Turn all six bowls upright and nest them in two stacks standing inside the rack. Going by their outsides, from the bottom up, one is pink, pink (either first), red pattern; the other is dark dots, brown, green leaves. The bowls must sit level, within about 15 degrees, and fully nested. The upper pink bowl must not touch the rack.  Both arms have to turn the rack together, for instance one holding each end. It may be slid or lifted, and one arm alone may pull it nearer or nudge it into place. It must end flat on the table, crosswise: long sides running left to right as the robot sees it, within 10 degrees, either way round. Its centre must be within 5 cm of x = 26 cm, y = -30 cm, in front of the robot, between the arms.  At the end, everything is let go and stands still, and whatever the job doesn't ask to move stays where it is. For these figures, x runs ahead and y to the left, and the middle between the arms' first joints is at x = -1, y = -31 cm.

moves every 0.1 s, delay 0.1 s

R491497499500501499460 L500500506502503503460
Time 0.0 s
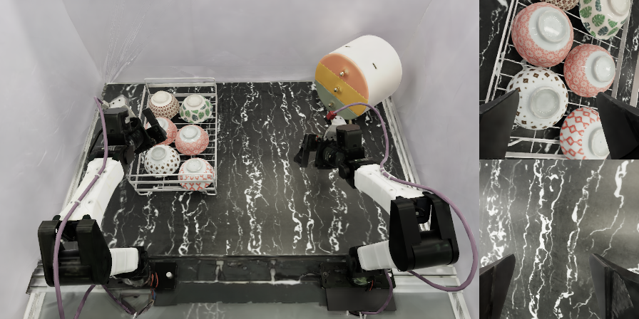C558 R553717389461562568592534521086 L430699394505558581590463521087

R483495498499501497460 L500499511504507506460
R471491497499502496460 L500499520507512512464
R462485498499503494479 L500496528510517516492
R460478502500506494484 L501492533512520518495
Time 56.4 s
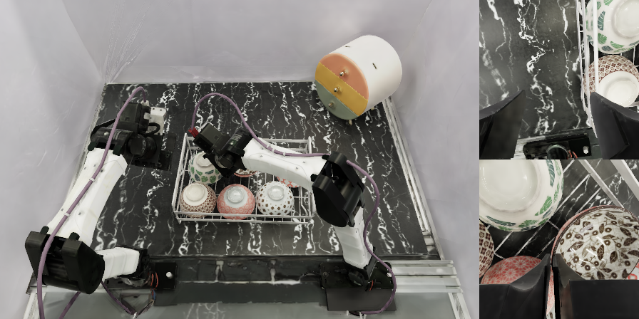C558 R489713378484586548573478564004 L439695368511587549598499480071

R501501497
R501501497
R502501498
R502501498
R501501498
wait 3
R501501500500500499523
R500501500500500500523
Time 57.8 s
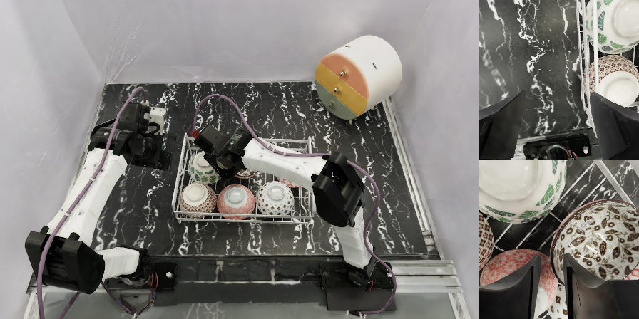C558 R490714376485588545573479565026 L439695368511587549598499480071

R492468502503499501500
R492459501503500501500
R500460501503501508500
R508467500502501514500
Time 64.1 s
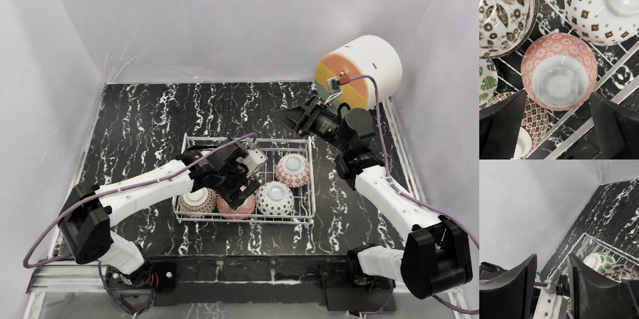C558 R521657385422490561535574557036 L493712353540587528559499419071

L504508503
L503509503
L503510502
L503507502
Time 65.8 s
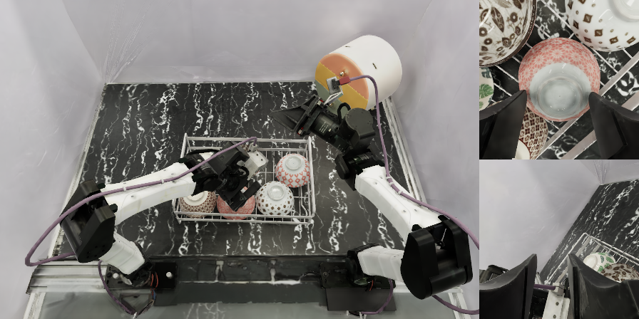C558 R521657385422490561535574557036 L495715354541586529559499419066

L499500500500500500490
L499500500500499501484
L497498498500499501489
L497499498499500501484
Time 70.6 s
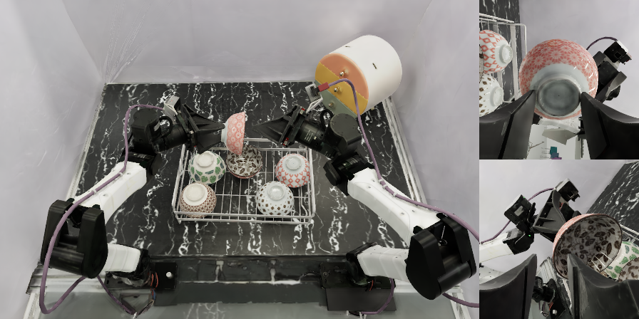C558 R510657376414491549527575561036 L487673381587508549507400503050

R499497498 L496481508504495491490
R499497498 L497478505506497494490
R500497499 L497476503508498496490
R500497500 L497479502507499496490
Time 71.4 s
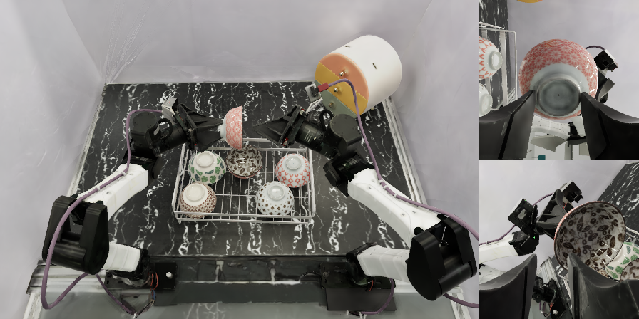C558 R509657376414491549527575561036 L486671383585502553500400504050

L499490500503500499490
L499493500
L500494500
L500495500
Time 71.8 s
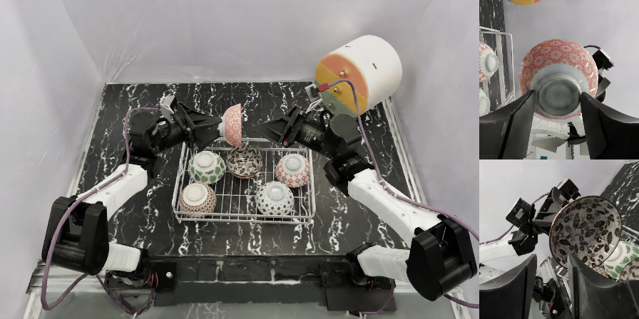C558 R509657376414491549527575561036 L486670383585500553499400501050

R500498500 L501496500
R500498500 L501497500
R500498501
R500498500
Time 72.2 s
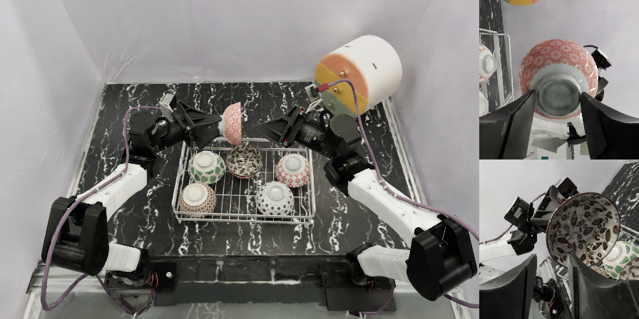C558 R509657376414491549527575561036 L486668383585499553499400500050

R500498500
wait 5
R496499502
R492497503
R486496505500499501500
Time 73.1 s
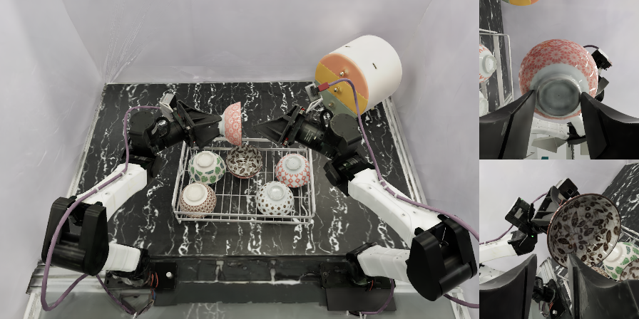C558 R509655376414490549527574562036 L486668383585499553499400500050

R482500507
R484506508
R486508508
R488506506
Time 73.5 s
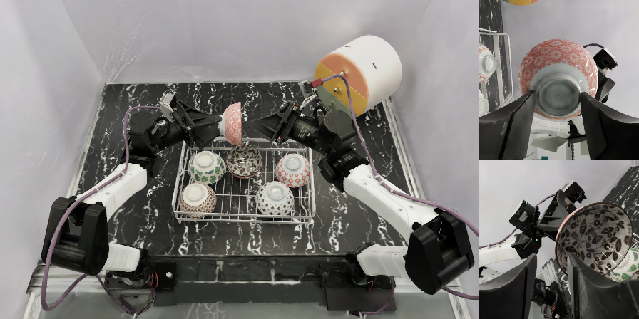C558 R505655376413490548525574562036 L486668383585499553499400500050

R488504506
R488505506
R491505506
R491505505
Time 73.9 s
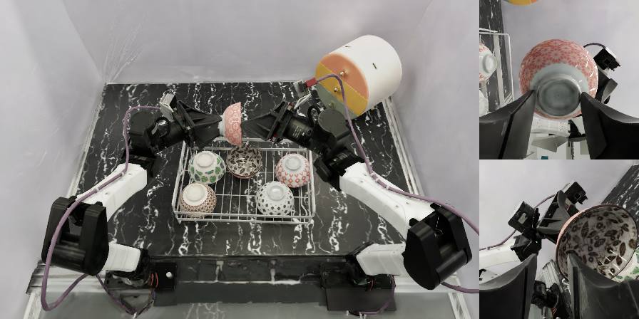C558 R502654377413490548525575562036 L486669383585499553499400500050

R490504504
R491505504
R493505504
R496505505
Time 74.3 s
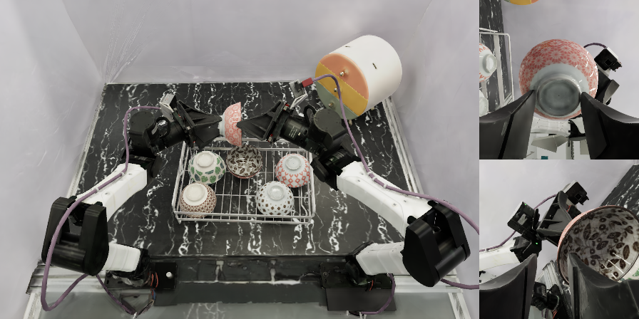C558 R500655377413490548526575561036 L486669383585499553499400500050

R497504504
R497504504
R497504503501500501481
R497503503501500501481
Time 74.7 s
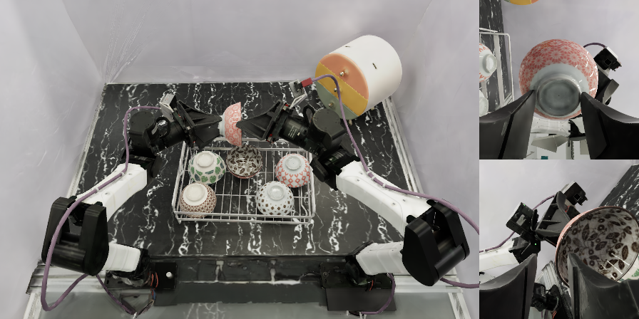C558 R500655377413490549526575561032 L486669383585499553499400500050

R498501501501500501486
hold
hold
R500502499
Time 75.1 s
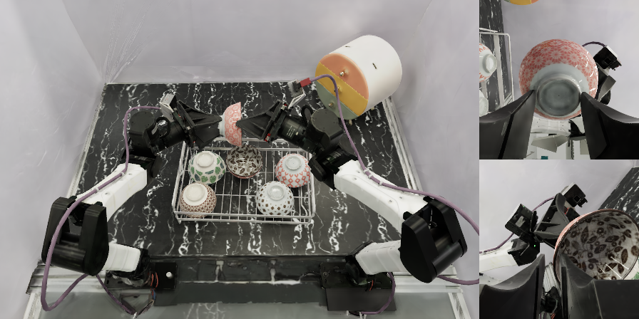C558 R499655378413489549525574562017 L486669383585499553499400500050

R500503500
R500504500499500499491
R500504500499500499491
R500504500499500499494
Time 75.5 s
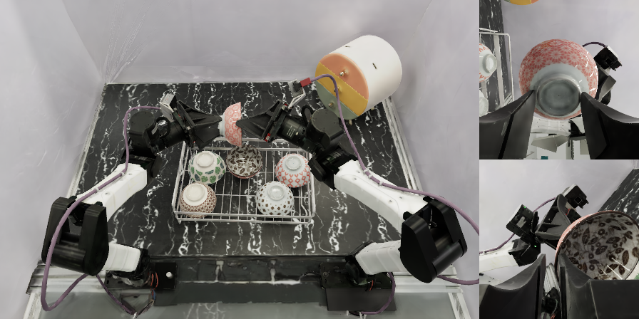C558 R499655378414488549526574562008 L486668383585499553499400501050

R500503498
R500503498
R500503498
R500503498499499499492
R500503498499499500492
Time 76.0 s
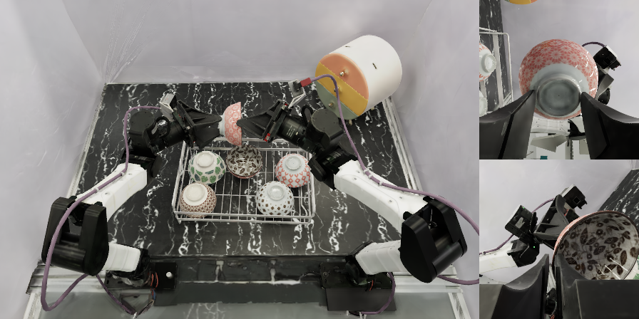C558 R499655378414489550526574562005 L486668383585499553499400500050

R500502498
R500502498
R500502499
R500502498
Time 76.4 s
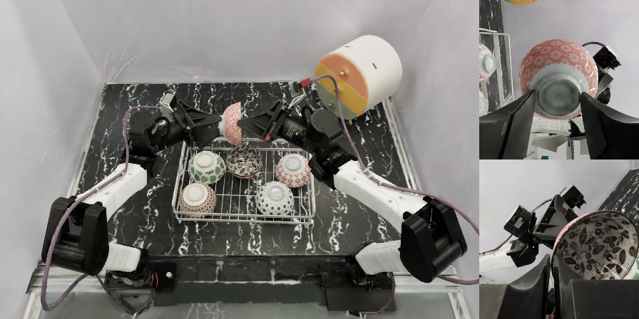C558 R499655378414489550526574562005 L486668383585499553499400500050

R500501499
R500501499
hold
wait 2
L500500500499499500523
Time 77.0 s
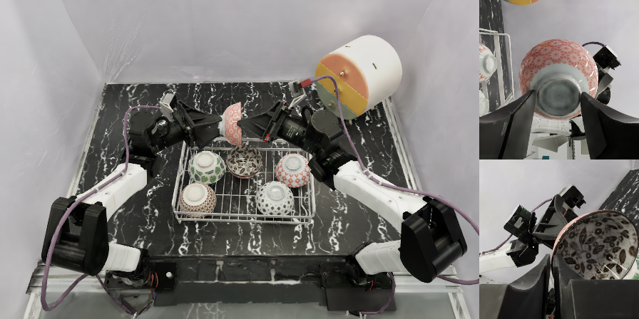C558 R499655378414488550526574562005 L486668383585499553499400500050

L500500500499499500523
L500500500499499500520
R500493501
R500492502
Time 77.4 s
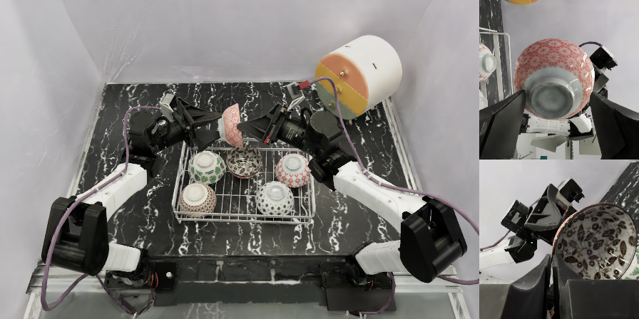C558 R499658378413491549526575561003 L486668383585499553499400501072

R500492502
R500492502
R500492502
R500492502
R500493501 L490501500
R500493501 L482501499
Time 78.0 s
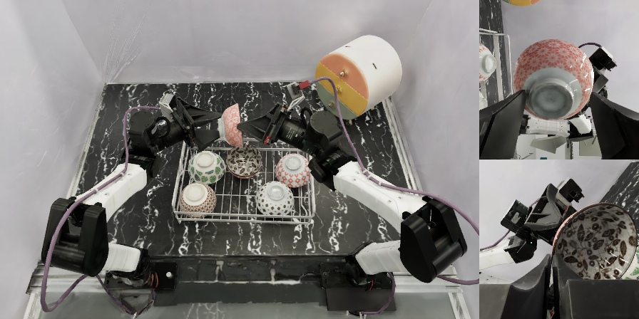C558 R499658378413491548526575561003 L486668383584499554499400501072

R499495501502500497497 L474504503503502508500
R498498502502501492497 L470509506504503516500
R496503502502501484497 L474515511506506523500
R494511502502500477497 L480519513506507527500
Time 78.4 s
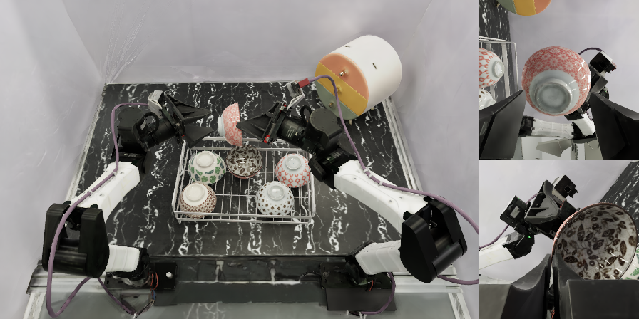C558 R499656378413494548528574561003 L476666387582504557508400495072

R493520501502501471497 L484529515505508529500
R494529502501501468497 L484539517502508530500
R495537503500502465497 L483544518501507530500
R497542504500502464497 L482542517501507530500
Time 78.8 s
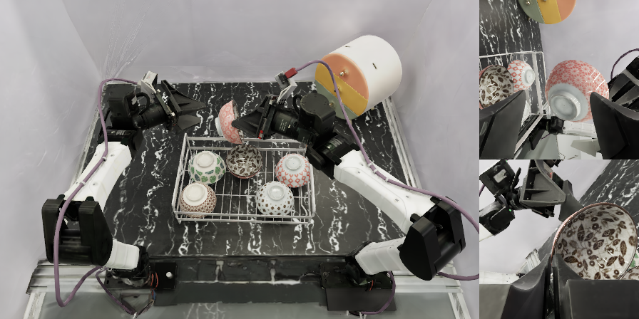C558 R495655378412509547541566564003 L472668393581518555530406486072

R499543504500503463497 L482540517503506530500
R501542503501503464497 L481538519503505531500
R503541502501502464497 L480538520504505531500
R504539501501502464497 L479537521503505531500
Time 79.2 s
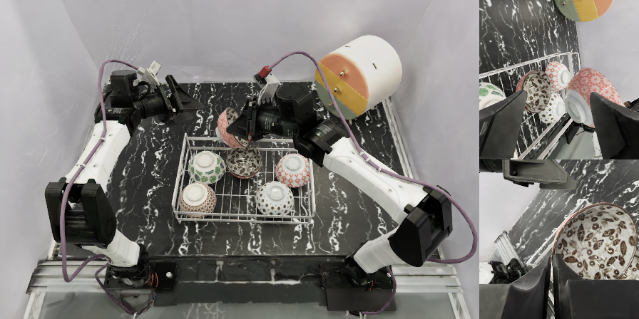C558 R491664379420537547560549563003 L467675401575538554557421478072

R505539502501502464497 L480538520503505531500
R506539501502501464497 L480537520503505531500
R508540500502501463497 L481536520504504530500
R511540500502501463498 L482535520504505530500
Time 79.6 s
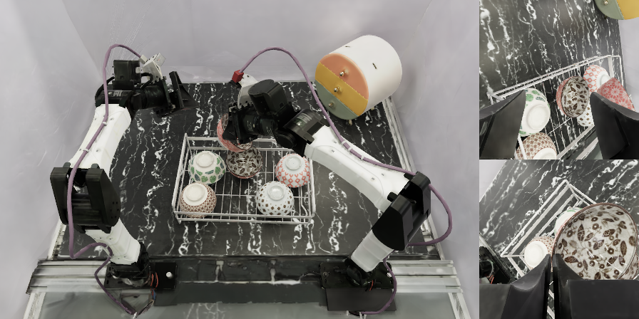C558 R488671379432555548570532563003 L460680408564552556574438473072

R512539500502501463498 L484534521504505530500
R514539500502501463497 L483533522504505531500
R515539500502501463497 L482533523504505531500
R517538500502501463497 L482532522504505530500
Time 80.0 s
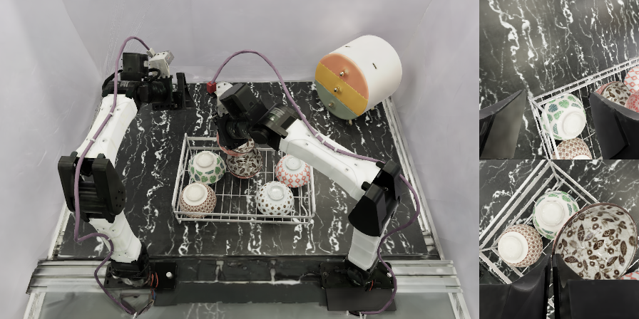C558 R485681380452573548576508564003 L455687416547565559588466467072

R520529499501501470497 L486526516502504523500
R522526499501501472497 L488524514502504520500
R524521499501501474497 L489521512502503518500
R522517500502501475497 L491519513502503516500
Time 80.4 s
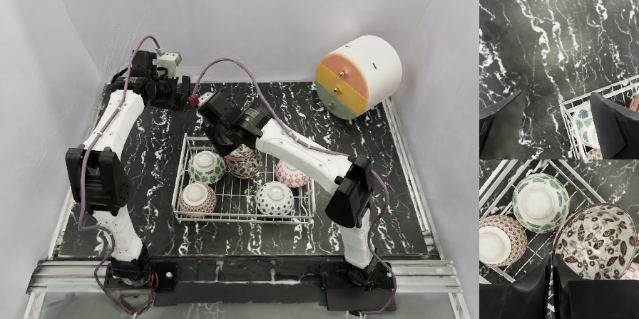C558 R485688380468581548577493564003 L450691420534571561592487464072

R519518499502501477497 L493518513502503514500
R521515497501500480498 L497515511501503510500
R522514497501500482497 L499511509500503506500
R522511498501500483497 L502508508500503504500
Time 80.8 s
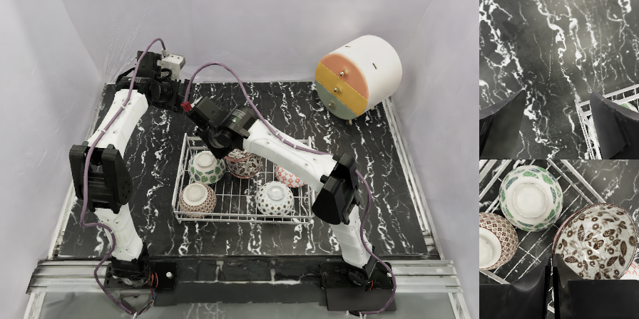C558 R484692380477584549575484564003 L448694422527574562593497463072

R520511499501500484497 L503507506500502502500
R518512499501500483497 L504509504
R519514498501500484498 L504510503
R520511497501500485498 L504510503
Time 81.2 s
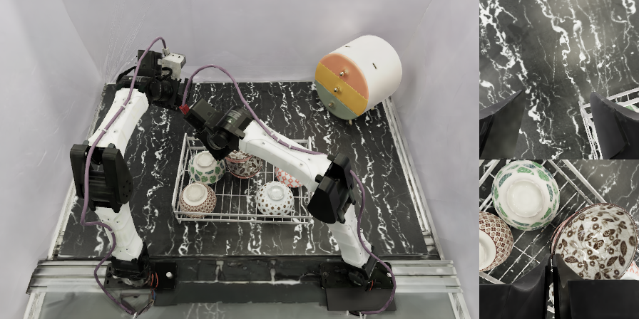C558 R484694380481585549575480563003 L448694423526574562593499462072

R521507497501499487497 L503507502
R521505497501500487497 L502502502
R521505497501500487497 L501498501
R521505497500500488498 L501497501
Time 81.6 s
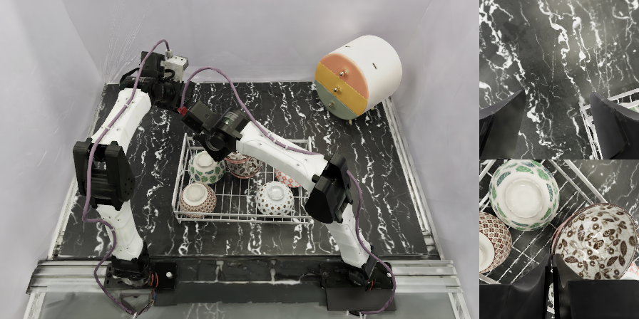C558 R484694380482585549575479563003 L448696423526575561592499461072

R520505497500499488497 L501498500
R518505498500499490497
R514504498500499492497
R510504499500500494497
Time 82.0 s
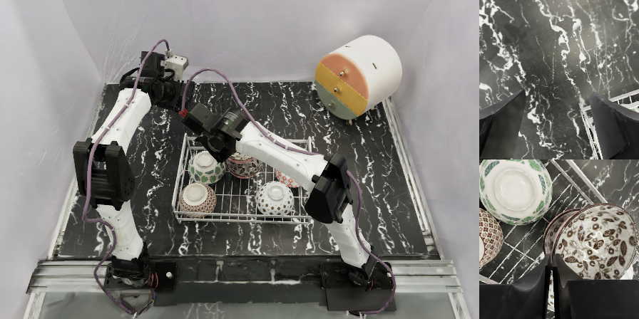C558 R487695380488586550573473563003 L448696424526575561592499461072

R506503499500500497497
R503503499
R500503499
R499502499
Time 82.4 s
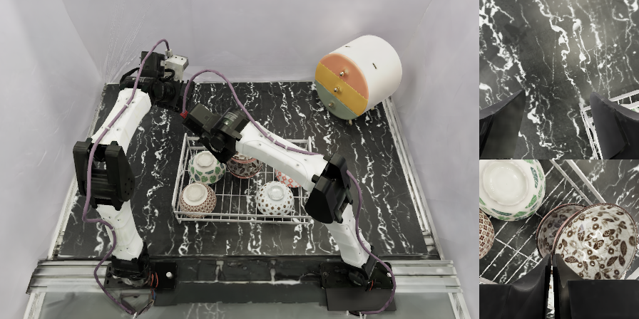C558 R489695380491586550571471563003 L448696424526575561592499461072

hold
R498499500
R498499500
R498498500
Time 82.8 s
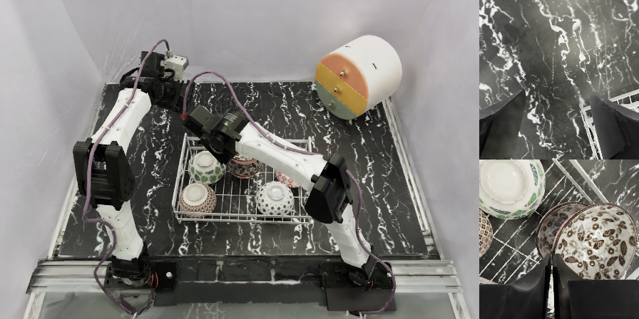C558 R490696379492587549571470564003 L448696424526575561592499461072

R497497500
R497496500
R497496500
R498496500
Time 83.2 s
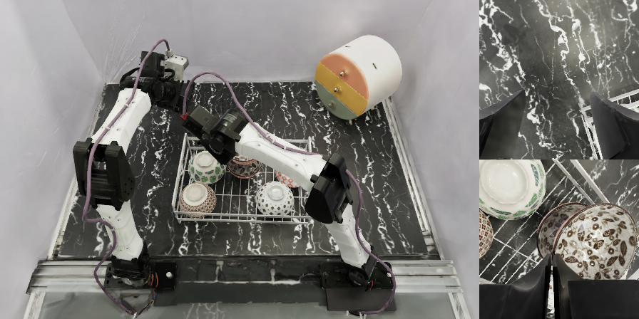C558 R489697379492586550571470564003 L449696424527575561592499461072

R499496500
R500497500
R500497500
R500497500
R501503497502500502497
R502509494503500502498
R503516492505500503497
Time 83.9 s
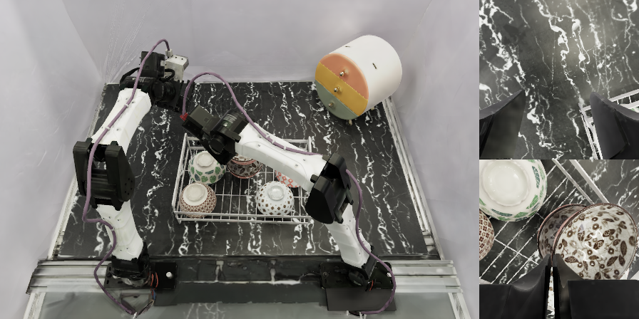C558 R490699379491586550571470564003 L449696424527575561592499461072

R500514495506501504497
R497509500507501505497
R495503505508502506497
R496502506507502505497
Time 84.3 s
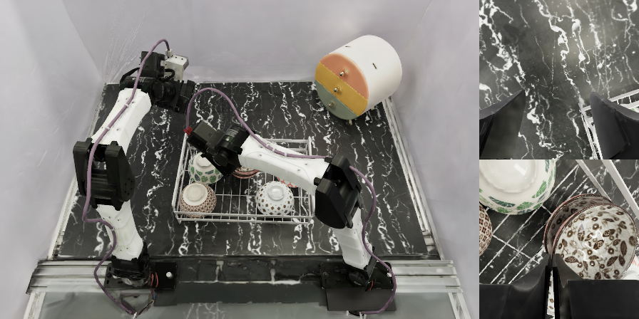C558 R490706376490586551570470565003 L449696424527575561592499461072

R498501505505502504497
R499501504504502503497
R501501503503502502497
R502502503503502501497
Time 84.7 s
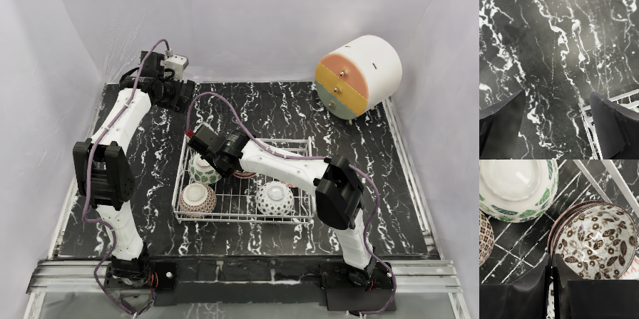C558 R489708376488584553571470564003 L449696424527574561592499461072

R502502502503502501497
R503501502502502501497
R503501502
R503501501
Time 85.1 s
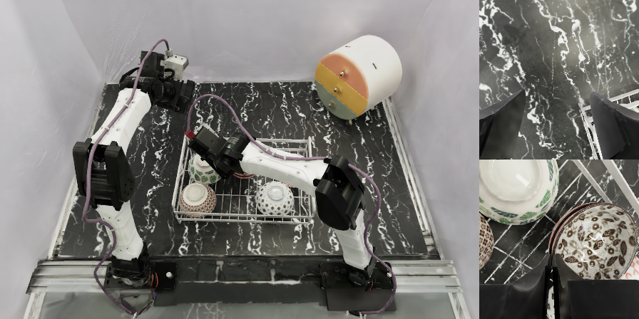C558 R489709376488583554571470563003 L449696424527574561592499461072

R503501501
R503501501
R503501502
R503501501
R503501501
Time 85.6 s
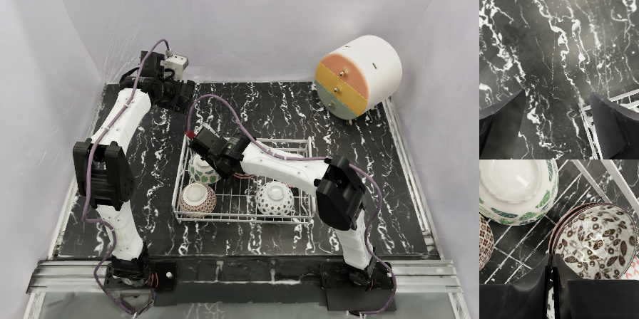C558 R489709376487583554572470563003 L449696424527574561592499461072

R503501501
R502501501
R502501500
R502501500
R502501500
R502501500
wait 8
R501501499500500499524
R501501499500500499524
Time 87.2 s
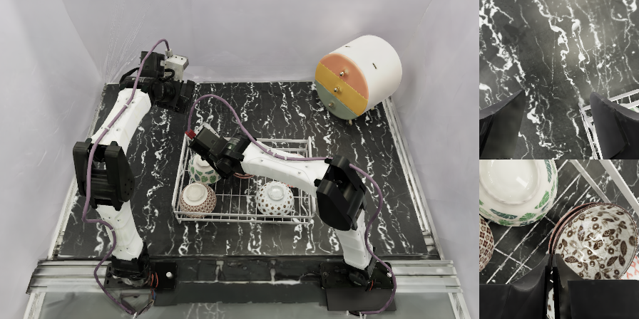C558 R489708376487583555572470562004 L449696424527574561592499461072

R501501499500500499520
R499501499
R496493497 L508500496500502500500
R494485496 L516501493500504500500
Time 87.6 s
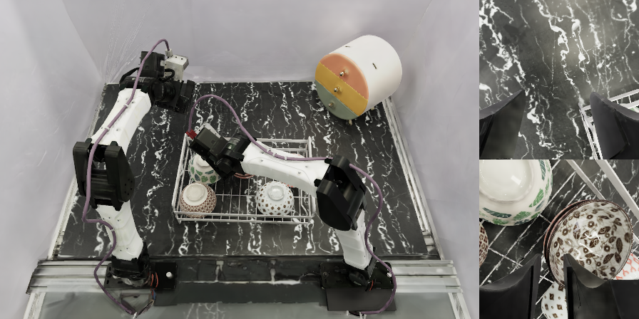C558 R491708377490582556572468561026 L449696424527575561592499461072

R493471494 L528501487500507500500
R490459493500499503500 L536498484501509500500
R496459489500498511500 L540495483502510500500
R505466485499497517500 L540494483503510499500
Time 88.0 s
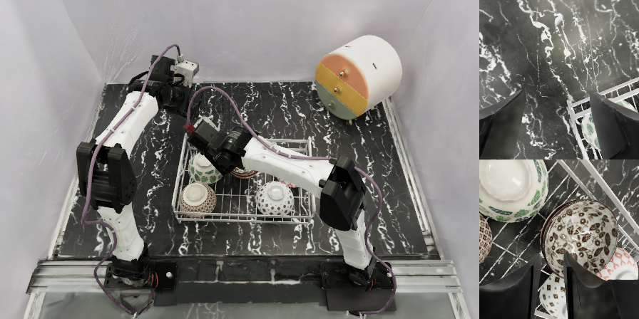C558 R489698377487581557573469561026 L459698418532576557588499453072

R515472482498497523510 L539495484503509499500
R512467483499496530510 L538497485502509499500
R506464488500496535508 L539496486502509499500
R502466491501495536500 L540497486502509499500
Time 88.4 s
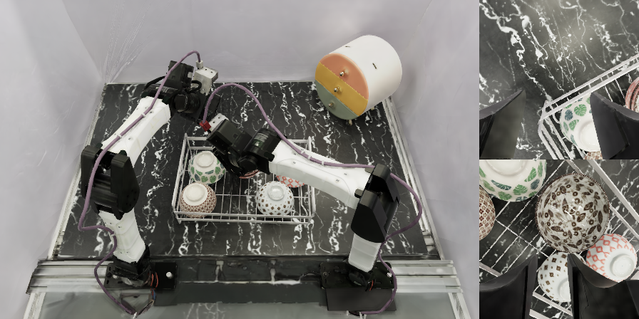C558 R500691370474578556577481561035 L472698412538576553582499443072

R500470490501494536500 L540497486502508499500
R499471489500493535500 L539497485502508499500
R499469489501492536500 L539497485502508499500
R499466489501492536500 L538497486502507499500
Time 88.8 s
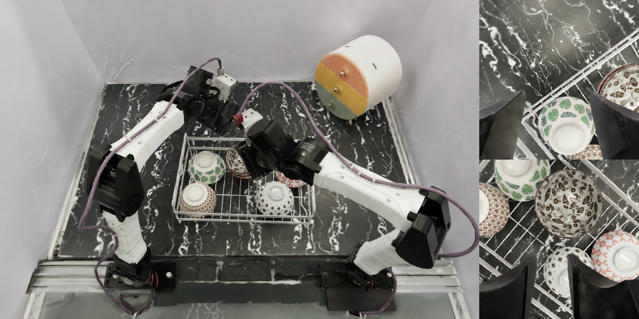C558 R508685366453568557579502562035 L485698406544576548575499434072

R499465488502491536500 L538497486502507499500
R500464487502491536500 L539498487502507499500
R500464487502490535500 L539498489503507499500
R502464486502489535500 L540498491503507499500
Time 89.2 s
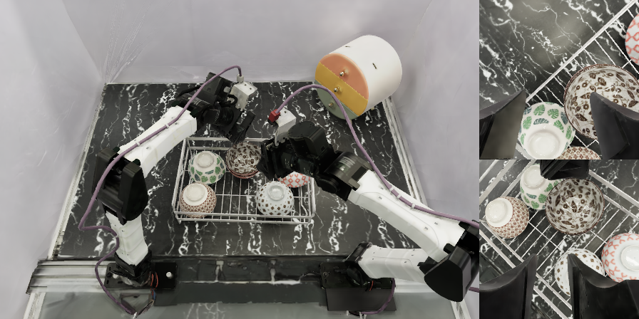C558 R515679363438553558576521562035 L496698399549576543568498427072

R502462486503489535500 L541499492503506499500
R503462484503488535500 L543499494502506499500
R504461483504488534500 L544500495502506499500
R505460482504487534500 L544501494502507499500
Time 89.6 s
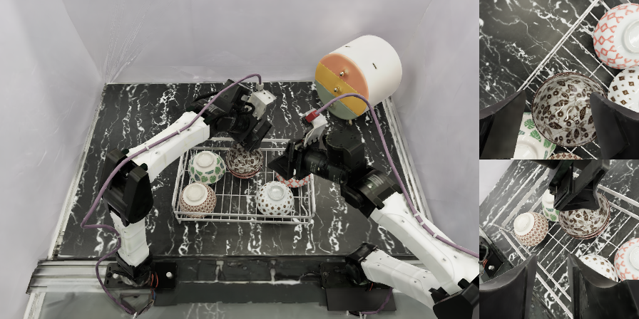C558 R522673361426532559567541562035 L508697392554575538560498420072

R506460481505487533500 L543503492501507500500
R508460479505486533500 L543504491501507500500
R509460478506486532500 L543505491501507500500
R510459477506486531500 L541508490500507501500
